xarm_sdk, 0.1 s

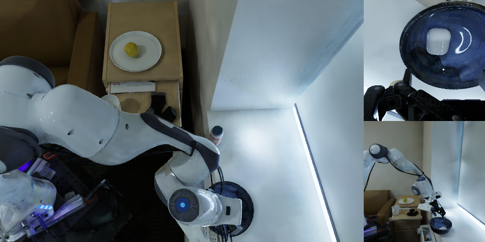R 389 -542 158, 34 -26 -90, 27 95 -17, 88. Camera 193 -508 1052, 35 29 -89, 65 -76 1
arm.set_servo_cartesian([389.1, -541.7, 157.6, -169.1, 23.4, 168.3])
arm.set_gripper_position(850)

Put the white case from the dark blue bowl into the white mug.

arm.set_servo_cartesian([390.2, -546.3, 158.6, -168.6, 23.9, 168.5])
